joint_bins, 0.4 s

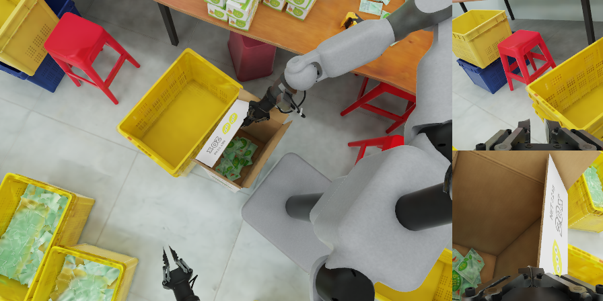R joints -139 -37 84 111 34 -5 -22, 442 -24 104, 21 65 -73, 86 23 45, 0. L joints 135 -43 -93 -117 -42 4 34, 359 460 181, 83 -27 -49, -46 -83 -32, 16. Camera 305 228 1072, 12 -15 -98, -77 -64 0

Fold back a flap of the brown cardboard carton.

143 95 133 73 127 179 61 0 118 139 153 143 151 98 111 0
